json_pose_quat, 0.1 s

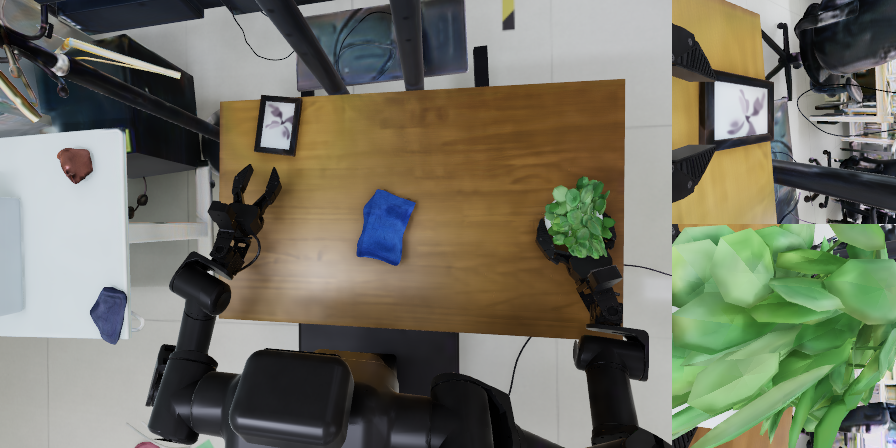R 350 -492 10, 89 30 -34, 32 -95 0, 104. L 443 233 81, 86 -12 -50, -13 -99 0, 61. Camera 310 -182 1126, 0 21 -98, 1 -98 -21
{"right": {"position": [0.350, -0.492, 0.010], "rotation": [0.091, -0.809, -0.132, -0.566], "gripper": 0.104}, "left": {"position": [0.443, 0.233, 0.081], "rotation": [0.035, 0.864, -0.056, 0.498], "gripper": 0.061}}

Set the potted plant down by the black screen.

{"right": {"rotation": [0.089, -0.809, -0.130, -0.566], "gripper": 0.062}, "left": {"position": [0.444, 0.233, 0.081], "rotation": [0.035, 0.865, -0.056, 0.498], "gripper": 0.060}}
